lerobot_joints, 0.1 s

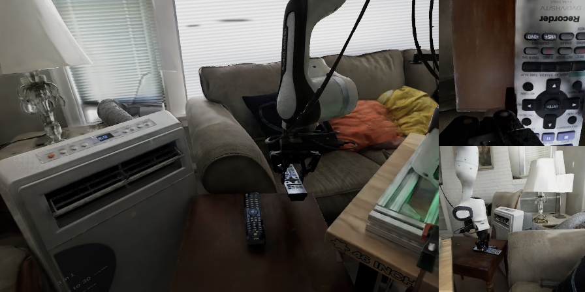R joints 6 35 19 -156 41 196 28, 314 110 83, 1 3 -100, 72 70 3, 50. Camera -12 675 513, 68 -59 -44, -68 -73 -6
{"j1.pos": 5.7, "j2.pos": 34.9, "j3.pos": 19.4, "j4.pos": -156.3, "j5.pos": 40.6, "j6.pos": 195.8, "j7.pos": 27.9, "grip.pos": 56}

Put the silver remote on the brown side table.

{"j1.pos": 11.9, "j2.pos": 36.4, "j3.pos": 20.9, "j4.pos": -156.5, "j5.pos": 44.3, "j6.pos": 198.9, "j7.pos": 31.7, "grip.pos": 12}
